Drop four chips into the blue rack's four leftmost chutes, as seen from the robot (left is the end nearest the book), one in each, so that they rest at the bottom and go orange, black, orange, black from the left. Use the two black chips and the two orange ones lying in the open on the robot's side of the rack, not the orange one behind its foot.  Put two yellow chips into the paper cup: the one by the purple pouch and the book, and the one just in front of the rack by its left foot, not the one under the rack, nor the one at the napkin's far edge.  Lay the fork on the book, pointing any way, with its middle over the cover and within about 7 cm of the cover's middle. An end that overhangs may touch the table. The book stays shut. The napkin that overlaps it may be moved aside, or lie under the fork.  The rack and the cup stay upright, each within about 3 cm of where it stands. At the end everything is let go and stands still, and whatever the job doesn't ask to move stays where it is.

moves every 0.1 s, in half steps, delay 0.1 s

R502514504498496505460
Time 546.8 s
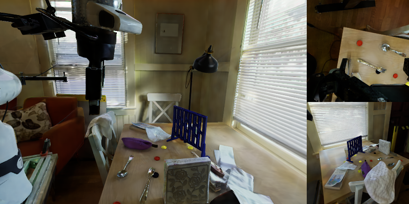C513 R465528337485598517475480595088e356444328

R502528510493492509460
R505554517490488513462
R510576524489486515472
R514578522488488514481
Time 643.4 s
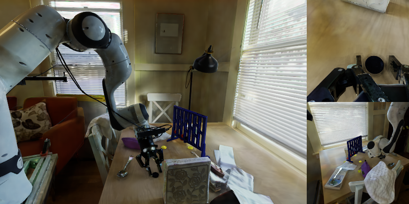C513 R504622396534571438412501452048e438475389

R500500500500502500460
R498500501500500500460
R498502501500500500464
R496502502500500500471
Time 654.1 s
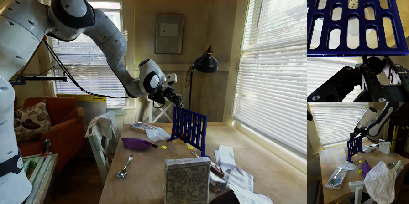C513 R542559471562571534451500587028e425463390

R503502503
R504500505
R504500505
R503500503
R503502503
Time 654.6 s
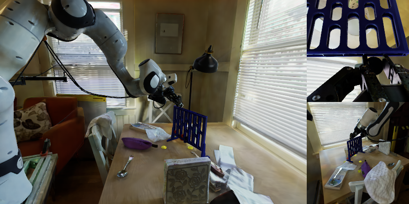C513 R542559471561571535451500587028e425463390

R503504501
R503504501
R503504501
R503502501
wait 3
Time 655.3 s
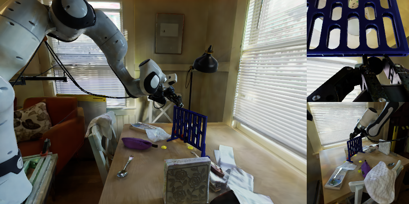C513 R542559472562571535451500587028e425464390

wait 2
R497506499
R497512497
R497512497
R497508497
R497508497
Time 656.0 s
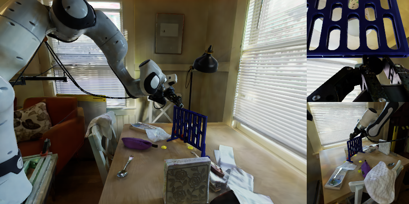C513 R542560472562571534451500587028e426464390

R497508497
R497508497
R497508497
R497508497
R497506497
R497508497
R497506497
R495506498
R495506498
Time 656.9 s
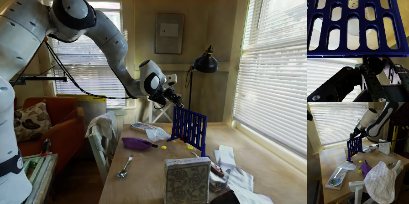C513 R542560472562570535451500587028e426464390

R495506498
R497500499
R499494498
R499494498
R499494498
R499494498
R499494498
R499494498
R499494498
R499494498
R499494498
R499494498
R500494500
R500494500
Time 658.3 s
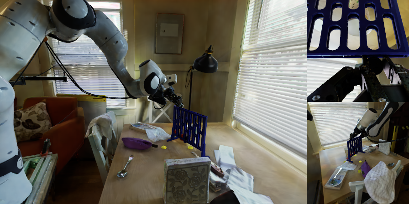C513 R542560471562571535451500587028e426464390

R499494503
R499494503
R500494504
R499500503
R499506503
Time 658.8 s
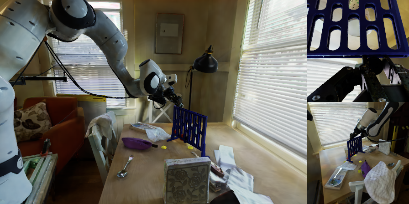C513 R542559471561571534451500587028e425464390

R499508503
R499508503
R501508502
R500508500
R502508499
R502508499
R502508499
R503506501
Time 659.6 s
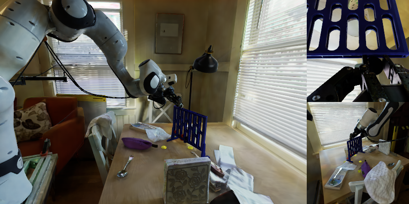C513 R542560471561571534451500587028e425464390

R501504502
hold
R502498504
hold
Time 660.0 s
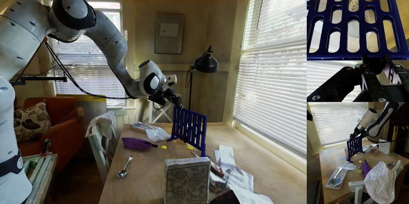C513 R542561471561571534451501587029e425464390

hold
hold
hold
hold
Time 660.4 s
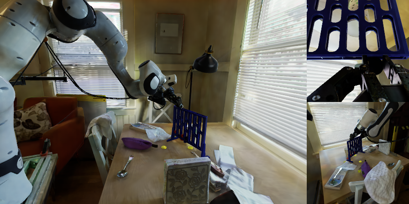C513 R542560472562571535451501587029e425464390

hold
R500500500500500500519
R500500500500500500519
R500500500500500500519
R500500500500500500513
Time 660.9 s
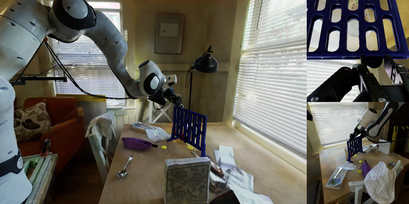C513 R542560472562571535451500587039e425464390

hold
hold
hold
hold
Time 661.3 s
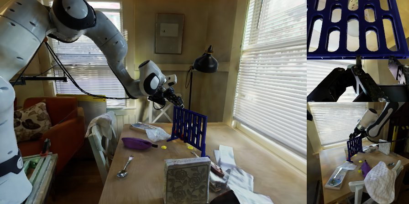C513 R542560472562571535451500587048e425464390

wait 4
R489492494499500503500
R478484488498500505500
R452480472491498515500
R428476456487498525500
R420504453481496532500
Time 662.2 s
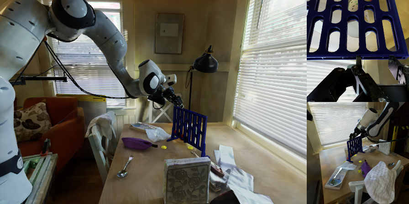C513 R540560471560572534451500587048e425463389

R421530455480494534500
R436546460481494532500
R448568468480494530500
R456580473480494530500
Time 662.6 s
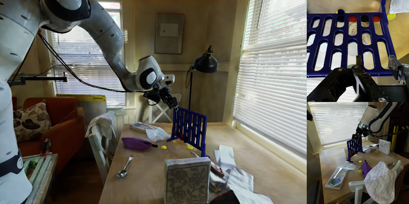C513 R531565466549583527451500587048e424458384

R461584479482494529500
R467588483483494531500
R473590487483494531500
R479588491483494531500
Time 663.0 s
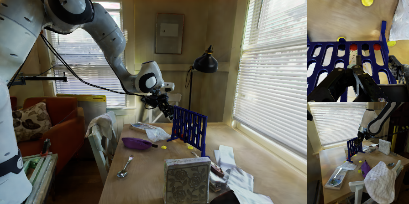C513 R524578462536591519450501587048e427460384

R482590494484494528500
R483590496485494526500
R483590496487494525500
R484592498486494528500
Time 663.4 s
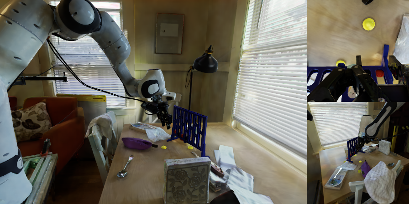C513 R520592459523597511450502586048e432466387

R487586499484494530500
R494570502486494530500
R500560506488494524500
R506550510493494520500
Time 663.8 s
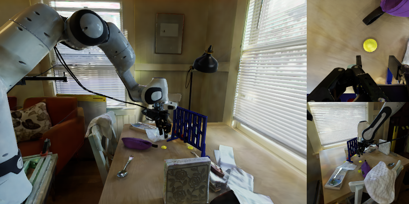C513 R517605457511599503448503586048e437474390

R506542510494496518500
R506536510495496515500
R506526508496496512500
R506520508499496509500
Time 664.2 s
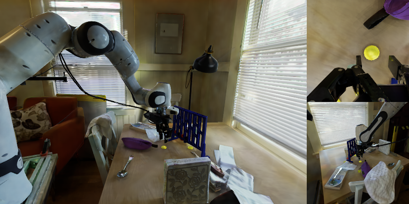C513 R517612458505600499447503585048e440481392

R503516507501496508500
R502514506501498508500
R502512504501498508500
R502512504500498506500
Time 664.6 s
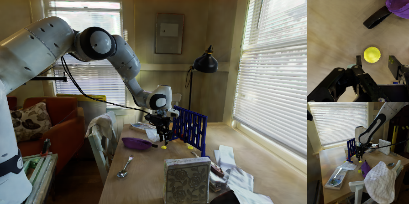C513 R518616458503600498447503585048e441484393

R502508504500498506500
R502502504502498506500
R502498504502498506500
R502496504502498506500
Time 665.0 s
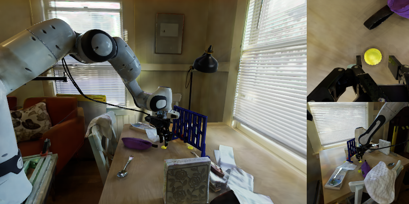C513 R518618458503600498447503585048e442486394

R502494504502498506500
R502494504502498506500
R501496502
hold
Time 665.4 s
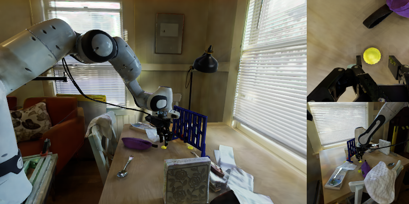C513 R518617459502600499447502585048e442486393

hold
hold
hold
hold
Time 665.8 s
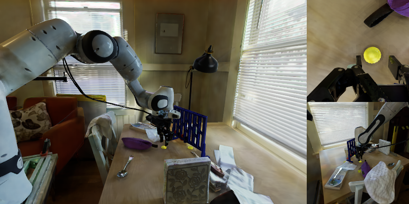C513 R518617459501600499446501584048e443486393

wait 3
R502508499
R504514498
R504520498
R504524500
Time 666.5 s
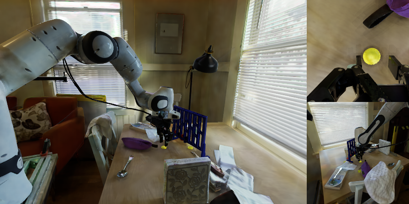C513 R518618459500600499446501584048e443487393

R506524500
R507522501
R507516501
R507512501
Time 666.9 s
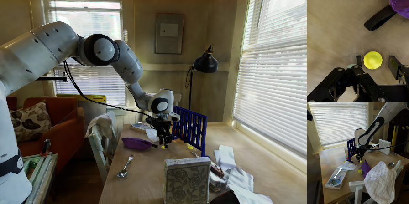C513 R517621458499600498446501584048e444489393

R507510501
R508508503
R510506502
R510504502
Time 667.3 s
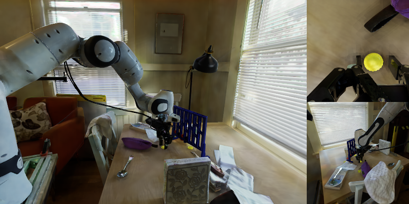C513 R517623458499600498446501584048e444490394

R508502503
R507502501
R507502501
R507502501
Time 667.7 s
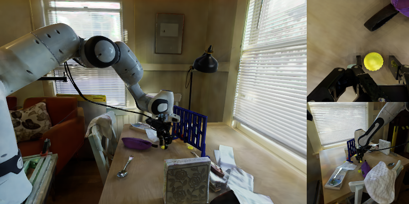C513 R517623459499600498446501584048e444490394

R506502500
R504502498
hold
hold
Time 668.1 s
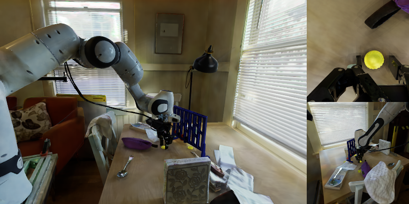C513 R518623459501600499446501584048e444491394

hold
hold
hold
R497500499500500500460
R497500499500500500460
